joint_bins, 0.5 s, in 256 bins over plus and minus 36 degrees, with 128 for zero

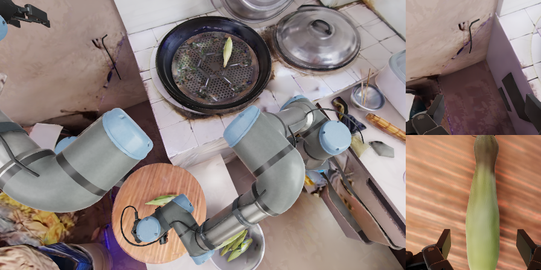R joints 32 -143 -83 -44 90 23, -264 200 204, 0 0 -100, 99 14 0, 75. L joints -46 -53 -111 -84 70 41, 373 525 748, 50 0 -87, -3 -100 -2, 88. Camera -230 20 1221, 36 -2 -93, -7 -100 0

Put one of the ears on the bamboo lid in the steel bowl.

128 125 128 130 128 136 214 128 128 128 128 128 128 255
